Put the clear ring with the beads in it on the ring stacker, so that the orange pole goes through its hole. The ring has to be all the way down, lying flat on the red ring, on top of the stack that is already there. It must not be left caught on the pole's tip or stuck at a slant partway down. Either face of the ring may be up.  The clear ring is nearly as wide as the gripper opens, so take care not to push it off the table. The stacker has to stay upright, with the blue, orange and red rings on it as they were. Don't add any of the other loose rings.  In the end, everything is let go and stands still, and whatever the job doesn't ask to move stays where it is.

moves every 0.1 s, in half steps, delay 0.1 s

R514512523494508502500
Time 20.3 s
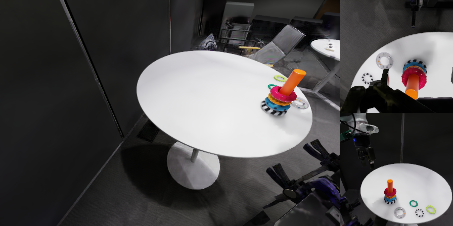C547 R633531331522598504413521455088e656438217

R528526545487518504500
R531528555485520505500
R535536573481526506500
R533542580479528507500
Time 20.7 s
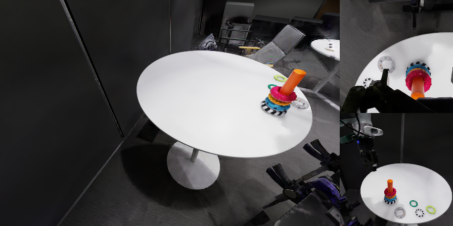C547 R638535335520598497410518460088e654436225

R533546586477530508500
R534552588477532506500
R536554587475532506500
R534554583475532506500
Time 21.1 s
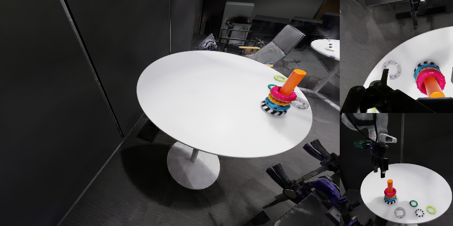C547 R644542346516598486405511472088e650435243

R533556580475532506500
R532558576473532507500
R531560574473532507500
R528564571473532507500
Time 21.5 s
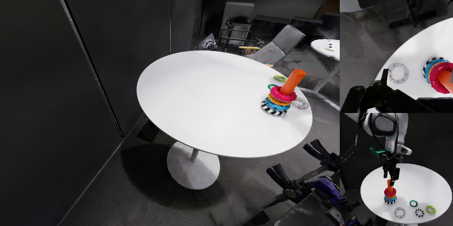C547 R649552355510596473401506486088e646438263

R527568569475532506500
R525570568475532508500
R523574562475532508500
R522578558475532508500
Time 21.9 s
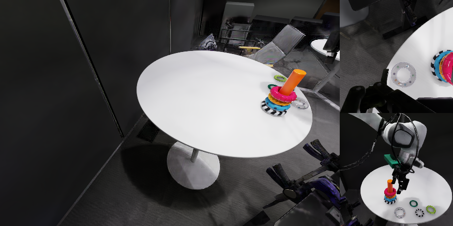C547 R654563363502592461400502500088e645446282

R518580555475532506500
R515582550475532506500
R511584547475532506500
R510586543475532506500
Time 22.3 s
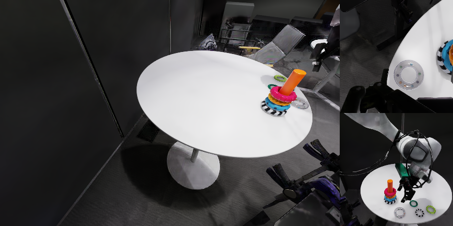C547 R657576368493587451401500514088e646458297

R508588537475532508500
R504588532475532508500
R501582527477530508500
R498562524483524506500
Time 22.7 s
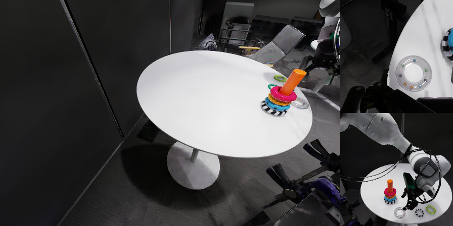C547 R659590371483581444404500528088e649471309

R494548521485522505500
R489536518487518506500
R489526516489518506500
R490522514491516505500
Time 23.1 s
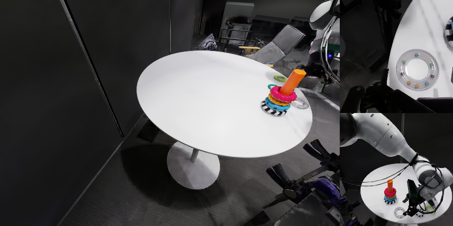C547 R659599372478577440407500536088e652481314

R491518511491514505500
R491514510493512504500
R491508510493510504500
R490506508495508504500
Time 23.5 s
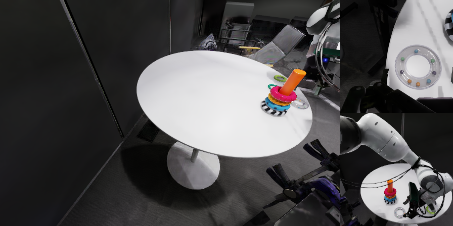C547 R659603372475575439408501539088e653486316

R490506508497508503500
R491508505497508503500
R491504505497506503500
R492500507499506503500
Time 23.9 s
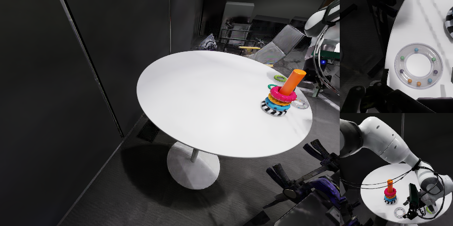C547 R659605372475575439408501539088e653487317

R492496509499506503500
R492494509499506503500
R492494509499506503500
R492494509499506503500
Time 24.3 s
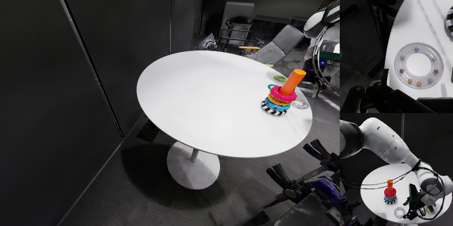C547 R659605373474575439408501540088e653488317

R494494506499506503500
R497496503
hold
hold
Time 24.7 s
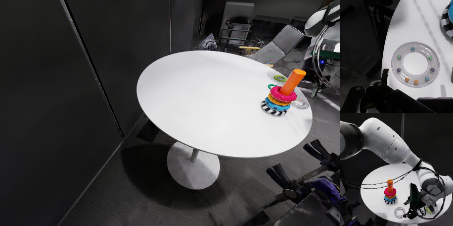C547 R658604373472574439409500542088e654488317

hold
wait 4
R495512485
R490524476
R488528470
